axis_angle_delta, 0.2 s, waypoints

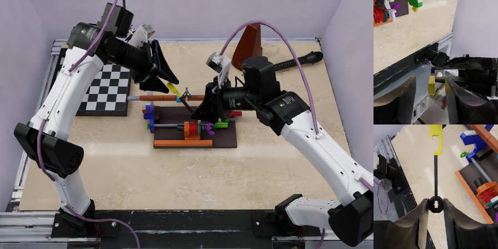R 238 -35 282, 26 88 -40, 78 -43 -45, 20. L 305 40 315, 11 -74 -67, 9 -66 74, 38. Camera -165 -13 957, 48 1 -88, 0 -100 -1

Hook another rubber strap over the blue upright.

right position: 0.0 -0.1 -0.1; rotation: -0.64 0.48 -0.60 0.3; gripper: 0.9
left position: -0.2 0.1 0.6; rotation: -0.44 -0.90 0.03 1.2
